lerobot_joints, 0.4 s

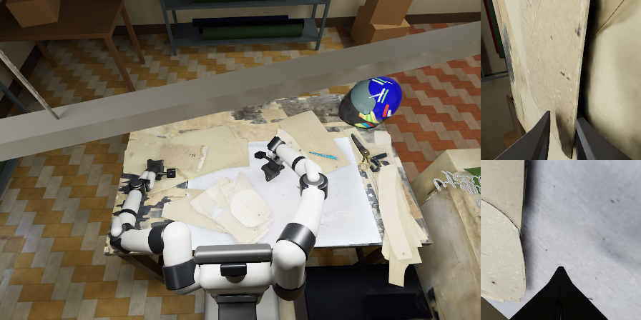R joints -73 24 -79 -59 55 63 -49, 460 -154 64, -21 26 -94, 60 -72 -33, 0. L joints -24 52 -28 -72 -35 -15 -11, 595 372 40, 81 -19 -55, -54 12 -83, 21. Camera -160 -24 1204, 54 0 -84, -4 -100 -2
{"right_j1.pos": -73.0, "right_j2.pos": 23.8, "right_j3.pos": -79.3, "right_j4.pos": -58.6, "right_j5.pos": 54.9, "right_j6.pos": 63.2, "right_j7.pos": -49.1, "right_grip.pos": 0, "left_j1.pos": -24.4, "left_j2.pos": 52.2, "left_j3.pos": -27.6, "left_j4.pos": -72.5, "left_j5.pos": -35.5, "left_j6.pos": -14.8, "left_j7.pos": -10.6, "left_grip.pos": 23}

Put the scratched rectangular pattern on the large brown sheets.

{"right_j1.pos": -73.0, "right_j2.pos": 23.8, "right_j3.pos": -79.3, "right_j4.pos": -58.6, "right_j5.pos": 54.9, "right_j6.pos": 63.2, "right_j7.pos": -49.1, "right_grip.pos": 0, "left_j1.pos": -23.0, "left_j2.pos": 59.8, "left_j3.pos": -30.7, "left_j4.pos": -80.7, "left_j5.pos": -30.0, "left_j6.pos": -10.7, "left_j7.pos": -9.8, "left_grip.pos": 24}
